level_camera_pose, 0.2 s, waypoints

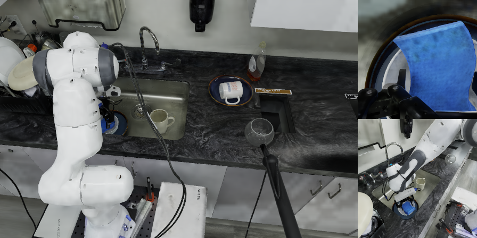R -387 1015 778, -12 91 -40, -82 14 55, 75. Camera 944, 0 78 63, 100 0 0
R403754445488591460418514555075

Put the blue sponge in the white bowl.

R404751444489591460417514555078
